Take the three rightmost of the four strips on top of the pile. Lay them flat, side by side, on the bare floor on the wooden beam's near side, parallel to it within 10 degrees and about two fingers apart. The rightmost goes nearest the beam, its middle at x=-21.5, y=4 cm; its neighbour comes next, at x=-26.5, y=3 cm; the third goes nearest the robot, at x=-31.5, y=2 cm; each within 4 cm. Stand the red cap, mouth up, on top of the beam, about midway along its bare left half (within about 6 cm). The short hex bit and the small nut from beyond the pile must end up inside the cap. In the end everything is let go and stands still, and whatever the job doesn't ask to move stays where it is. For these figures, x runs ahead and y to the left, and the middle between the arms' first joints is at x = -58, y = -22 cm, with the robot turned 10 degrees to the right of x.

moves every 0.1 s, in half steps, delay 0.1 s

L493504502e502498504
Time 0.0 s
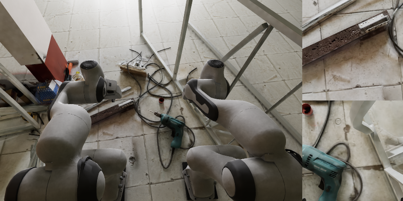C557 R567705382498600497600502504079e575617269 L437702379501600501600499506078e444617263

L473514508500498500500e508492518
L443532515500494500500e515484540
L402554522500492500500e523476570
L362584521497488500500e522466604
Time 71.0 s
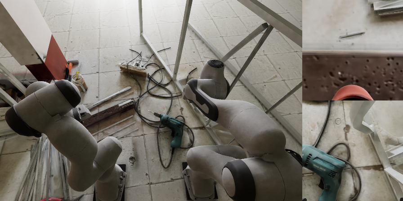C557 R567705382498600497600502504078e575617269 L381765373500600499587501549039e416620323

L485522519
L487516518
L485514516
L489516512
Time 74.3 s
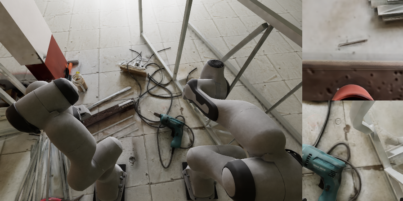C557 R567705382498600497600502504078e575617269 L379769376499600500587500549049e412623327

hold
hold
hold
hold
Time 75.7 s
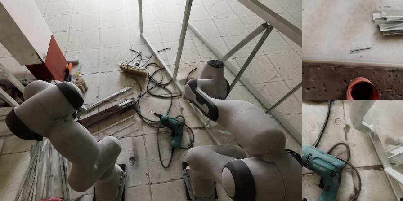C557 R567705382498600497600502504078e575617269 L375756375498600499585502553054e420617318

L360520451503486497500
L344530455503484497500
L335542461501484496500
L337550465501486493500
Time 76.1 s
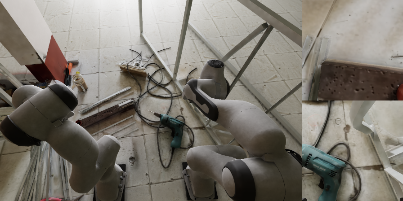C557 R567705382498600497600502504078e575617269 L356753366497600500580503559054e416618315

L339556469501486493500
L354554476503488494500
L372552481503490494500
L405548489503492494500
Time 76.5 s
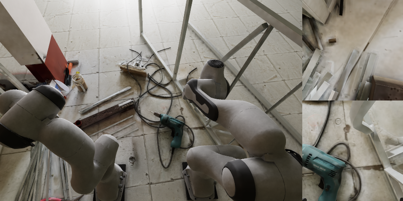C557 R567705382498600497600502504078e575617269 L335755360498600499576502565054e405623316

L429542495503496494500
L456536501
L473532503
L482528502
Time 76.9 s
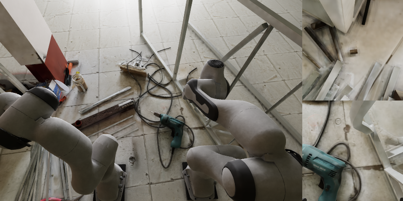C557 R567705382498600497600502504078e575617269 L326758358499600499574502568054e399626317

L485526502
L485526502
L485526502
L486526501
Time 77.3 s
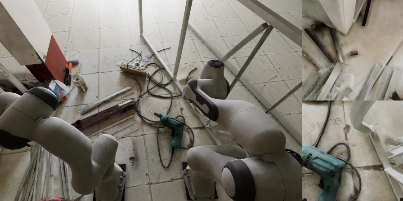C557 R567705382498600497600502504078e575617269 L326758359499600499574501568054e398627317

L489522501
L493514502
L496504502
L500496503
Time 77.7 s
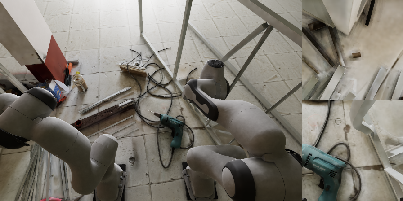C557 R567705382498600497600502504078e575617269 L324762358501600500574499567054e396629318

L501492501
L503492500
L503492500
L504494498
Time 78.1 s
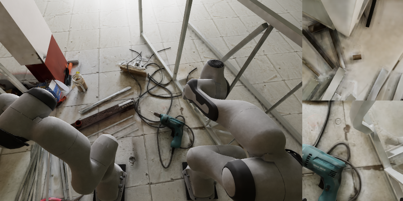C557 R567705382498600497600502504078e575617269 L324762359501600500574499567054e395630318

L504494498
L506494497
L506494497
L506494497
L506494497
L506494497
L506496497
L506498497
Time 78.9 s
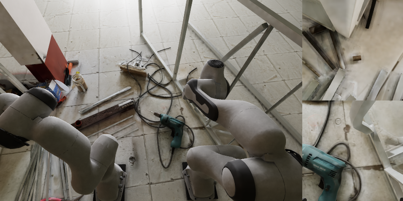C557 R567705382498600497600502504078e575617269 L324761359500600500574500567054e396629318

L504500498
hold
hold
hold
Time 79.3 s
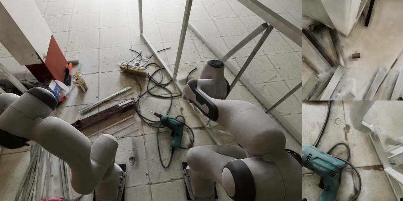C557 R567705382498600497600502504078e575617269 L324761359500600500574500567054e396629318

hold
L495506506512512505472
L491512510523526507472
L488520513536544511485
L485530513546556512507
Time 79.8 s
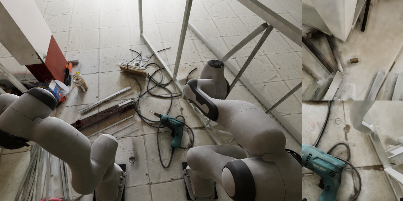C557 R567705382498600497600502504078e575617269 L324761360497600506579498561022e395629316

L480536517552562515500
L474542520556564516500
L470546527559564516500
L468544536562562515500
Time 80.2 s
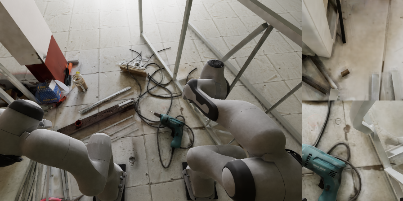C557 R567705382498600497600502504078e575617269 L323764360497595530595494531027e388633303

L465540541566562514500
L458536549567562515500
L456536552554546512500
L454538550541528508500
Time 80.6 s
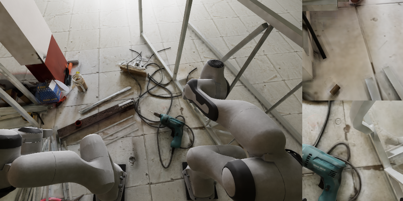C557 R567705382498600497600502504078e575617269 L324770362506585553600496496027e377646282

L458534546526514504500
L467526543516508503500
L469512534511504502500
L470502524509502502500
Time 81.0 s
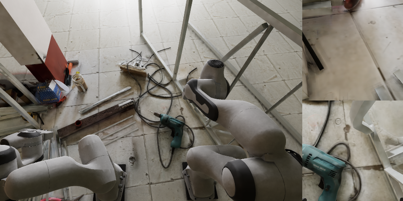C557 R567705382498600497600502504078e575617269 L322775366509578562599498488027e372658275

L470498516507502504500
L471498511507502504500
L472500510507500504500
L474500511506500503500
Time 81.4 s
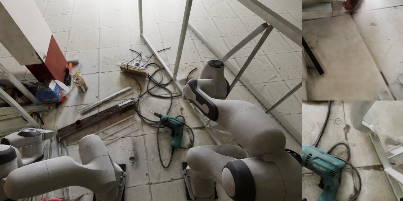C557 R567705382498600497600502504078e575617269 L321776368509578562599499487027e371659275

L476500511507500501500
L483500509506500500500
L492500506
L497498503
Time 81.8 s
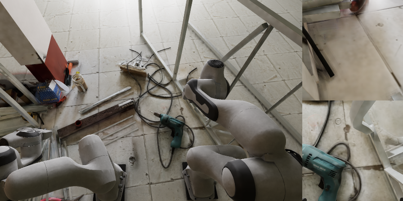C557 R567705382498600497600502504078e575617269 L318776369508577563599501486027e370661274

L503496500
L504494498
L504494498
L504496498
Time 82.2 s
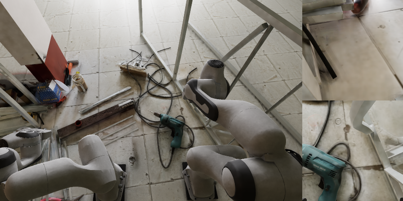C557 R567705382498600497600502504078e575617269 L318776369509576565599500487027e370663273

L504496498
L504496498
L504496498
L504496498
L504496498
L504496498
L504496498
L504496498
L503498497
L501498496
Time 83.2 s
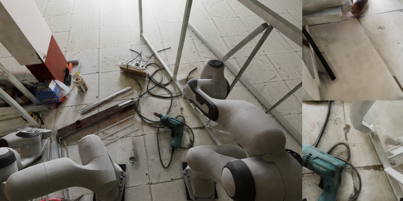C557 R567705382498600497600502504078e575617269 L318776370509576565599500487027e370663273

L500500494
L500502494
L501502496
L501508496
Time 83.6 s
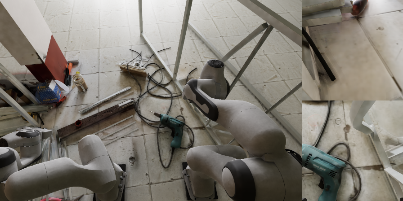C557 R567705382498600497600502504078e575617269 L318775369509576564599500487027e370662273

L501514496
L501518496
L501522496
L500524497
L500526500
